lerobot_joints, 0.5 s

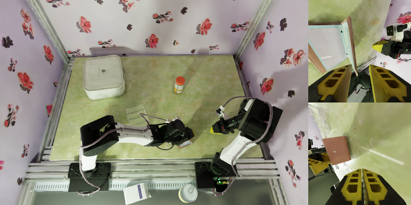R joints -32 102 50 -71 -33 -49, 182 -312 54, -9 70 -71, 9 -70 -71, 0. L joints -74 110 62 9 2 -88, 144 -178 84, 20 -75 -63, 16 -61 77, 35. Camera -170 0 972, 50 -1 -87, -1 -100 0
{"right_j1.pos": -32.5, "right_j2.pos": 102.2, "right_j3.pos": 50.3, "right_j4.pos": -70.7, "right_j5.pos": -33.3, "right_j6.pos": -48.7, "right_grip.pos": 0, "left_j1.pos": -74.1, "left_j2.pos": 109.7, "left_j3.pos": 61.6, "left_j4.pos": 9.3, "left_j5.pos": 2.0, "left_j6.pos": -88.3, "left_grip.pos": 38}

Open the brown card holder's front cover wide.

{"right_j1.pos": -32.5, "right_j2.pos": 102.2, "right_j3.pos": 50.3, "right_j4.pos": -70.7, "right_j5.pos": -33.3, "right_j6.pos": -48.7, "right_grip.pos": 0, "left_j1.pos": -73.6, "left_j2.pos": 123.9, "left_j3.pos": 82.7, "left_j4.pos": -4.7, "left_j5.pos": 2.6, "left_j6.pos": -87.6, "left_grip.pos": 39}
